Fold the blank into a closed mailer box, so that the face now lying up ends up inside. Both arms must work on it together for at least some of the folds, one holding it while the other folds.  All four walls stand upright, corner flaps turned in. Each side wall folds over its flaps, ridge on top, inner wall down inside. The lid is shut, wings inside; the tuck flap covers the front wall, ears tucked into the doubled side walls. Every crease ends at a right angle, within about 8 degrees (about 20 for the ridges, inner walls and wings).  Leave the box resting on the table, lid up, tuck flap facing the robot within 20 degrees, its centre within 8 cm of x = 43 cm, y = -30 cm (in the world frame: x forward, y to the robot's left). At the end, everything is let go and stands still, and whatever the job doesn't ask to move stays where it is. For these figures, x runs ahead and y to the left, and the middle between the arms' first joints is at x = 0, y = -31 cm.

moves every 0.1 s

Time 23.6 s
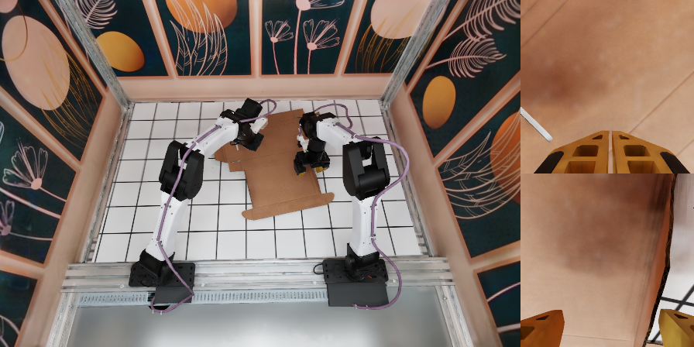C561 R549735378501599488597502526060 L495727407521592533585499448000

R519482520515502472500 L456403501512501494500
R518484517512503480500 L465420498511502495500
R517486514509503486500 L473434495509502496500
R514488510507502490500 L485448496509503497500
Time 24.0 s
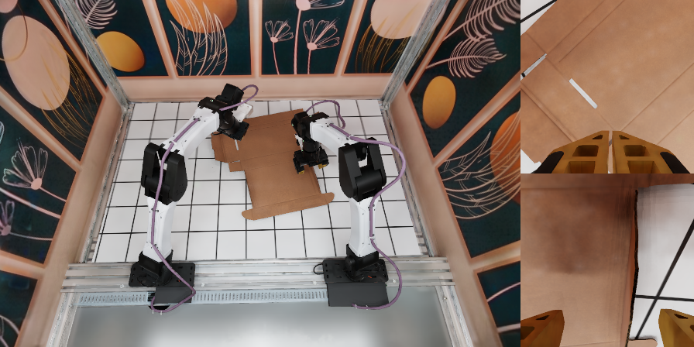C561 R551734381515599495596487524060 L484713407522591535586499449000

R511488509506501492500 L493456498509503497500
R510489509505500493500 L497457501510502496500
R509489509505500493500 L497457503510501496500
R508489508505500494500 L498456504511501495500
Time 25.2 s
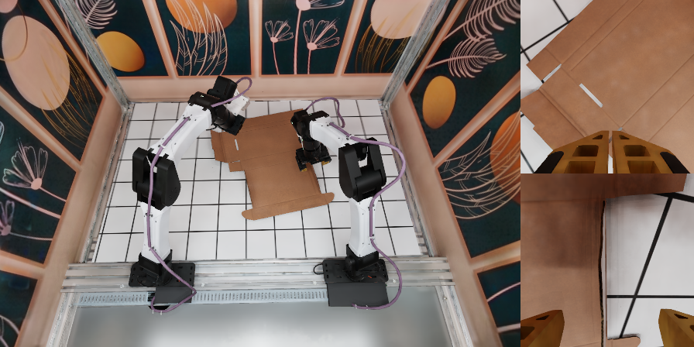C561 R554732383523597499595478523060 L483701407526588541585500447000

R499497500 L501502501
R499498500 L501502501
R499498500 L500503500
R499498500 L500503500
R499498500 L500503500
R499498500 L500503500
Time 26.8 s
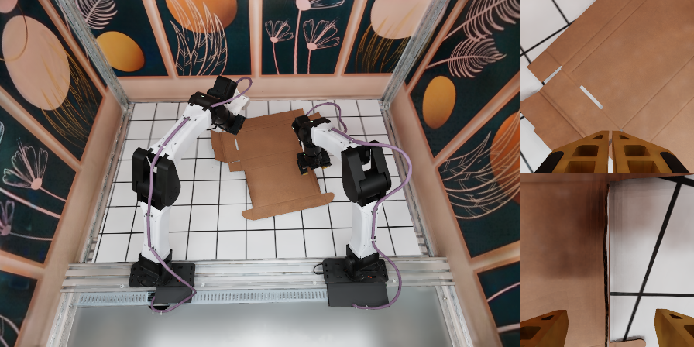C561 R554734381521598503595479522049 L483701407526587542585500447000

R499510509504500501475 L500502500
R500509505502500501487 L500502500
R501509503
R502509502
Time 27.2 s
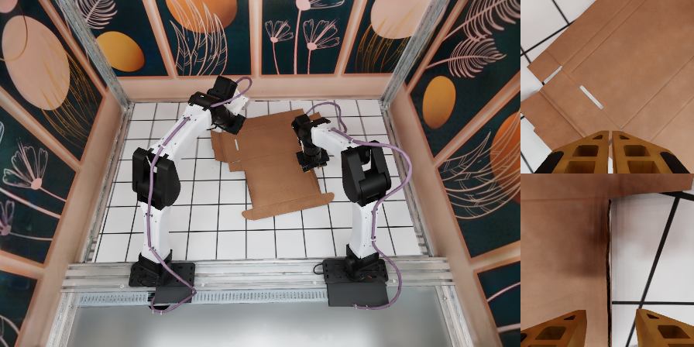C561 R554734382520598506595479522030 L483701407526587542585500447000

R502508501
R502507501500500500470
R501505501500500500470
R500504501500500500489
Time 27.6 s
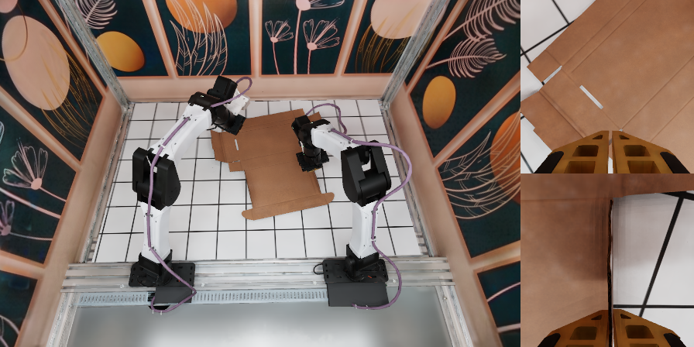C561 R554735382520598506595479522001 L483701407526587541585500447000

R500503501
R500504500
R500503500
R500503499
R500503499
R501503499
R501503499
R502500500499496500499
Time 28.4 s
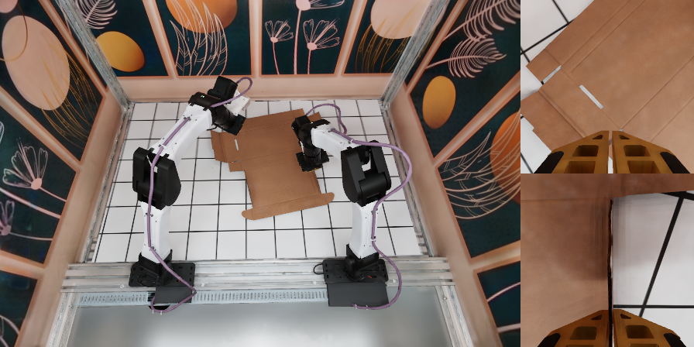C561 R554735382520598506595479522001 L483702407526587541585500447000

R502496501499492500499
R503496503499484500499
R504496506499478500499
R502495510500473500499
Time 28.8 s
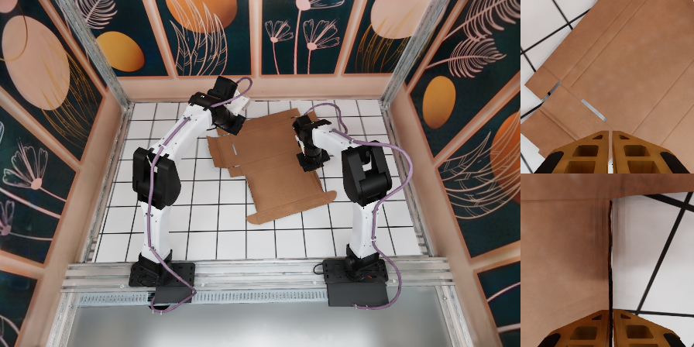C561 R555735383520598508592479533001 L483702407526587541585500447000

R499495512500471500499
R495495514500469501499
R491495515500469501499
R486495517500469501499
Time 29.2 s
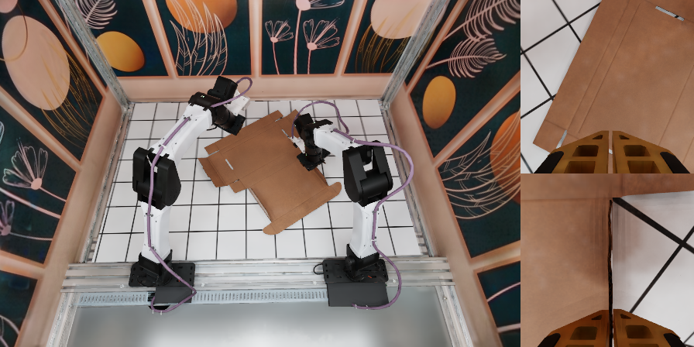C561 R554735387518598513580478556001 L483702407526587541585500447000

R483495519500469501499
R478495522500469502499
R474494524500469502499
R468495524499469502499
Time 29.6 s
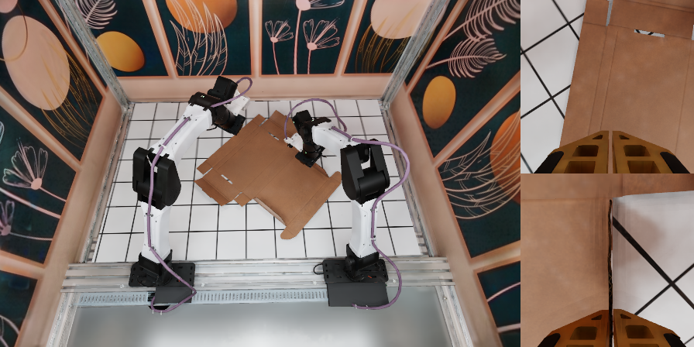C561 R551735392514597517562478575001 L483702407526587541585500447000

R464495522499469502499
R459494520499469503499
R457495517499469503499
R454494516498469502499
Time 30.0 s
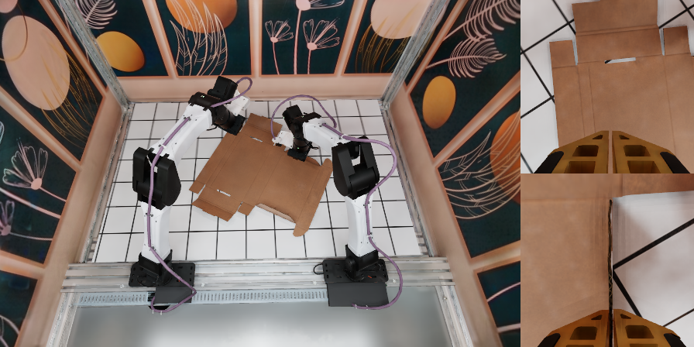C561 R541735399509597521539477589001 L483702407526587541585500447000

R452494514498470502499
R464494508497478502499
R469495503497481501499
R473495501496483501499
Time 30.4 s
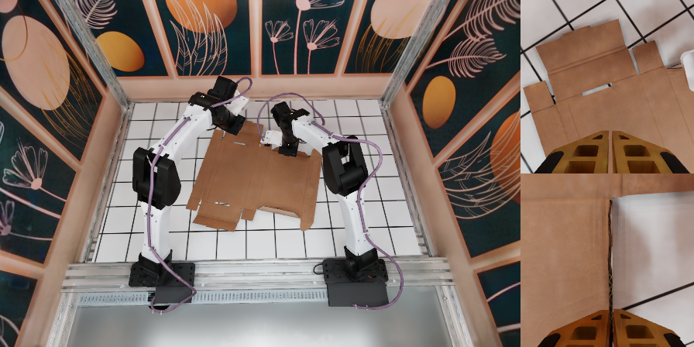C561 R530735404504597523519477595001 L483702407526588541585500447000

R471495502497483501499
R472496500497485501499
R479496497496488501499
R483496497496490501499
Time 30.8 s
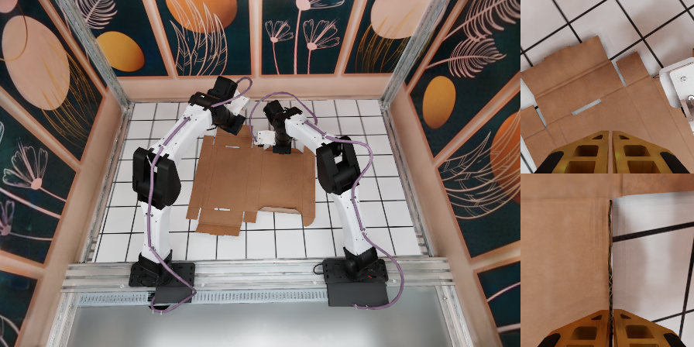C561 R524735405501597523507477597001 L483702407526587541585500447000

R485497497496492501499
R485497496497492501499
R484498496497492501499
R483498495497492502499
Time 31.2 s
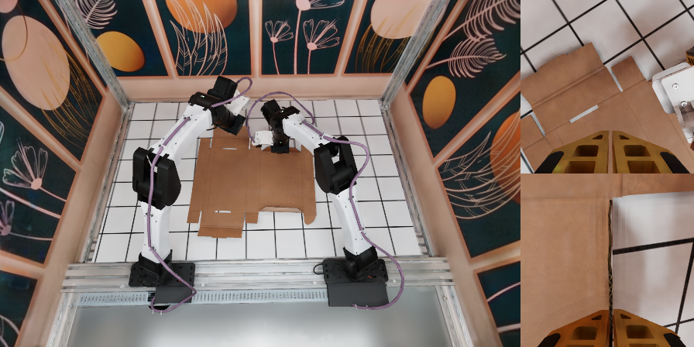C561 R521735406500597523502477597001 L483702407526587541585500447000

R485498496497493502499
R488499495497495502499
R490501495497496501499
R491501495497497501529
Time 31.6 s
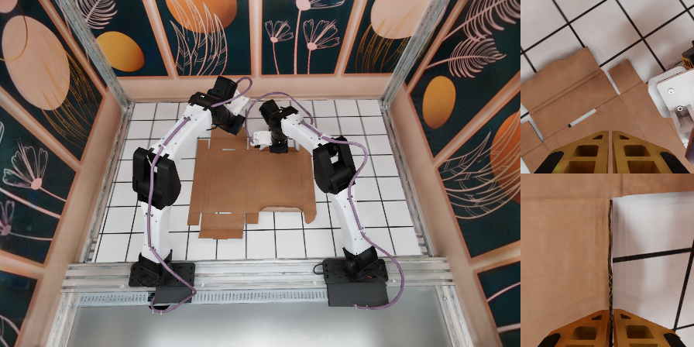C561 R520736406500597523500477597006 L483702407526587541585500447000

R491501495497497501529
R492500496497497502520
R492498496497497502500
R493497497497497502500
